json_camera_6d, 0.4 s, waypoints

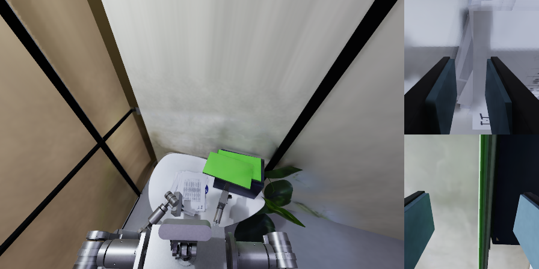R 179 381 1110, 36 -68 63, -4 67 74, 56. L -162 587 1206, 22 67 71, 2 -73 68, 20. Camera 1362, 3 -67 -74
{"right": {"position": [0.179, 0.381, 1.110], "rotation": [0.932, 0.295, -0.210, -0.043, 0.666, 0.744], "gripper": 0.056}, "left": {"position": [-0.162, 0.587, 1.206], "rotation": [-0.976, 0.133, 0.174, 0.021, -0.735, 0.678], "gripper": 0.020}}

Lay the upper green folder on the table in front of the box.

{"right": {"position": [0.183, 0.376, 1.116], "rotation": [0.933, 0.286, -0.217, -0.034, 0.672, 0.740], "gripper": 0.056}, "left": {"position": [-0.161, 0.586, 1.207], "rotation": [-0.977, 0.128, 0.173, 0.022, -0.742, 0.670], "gripper": 0.019}}
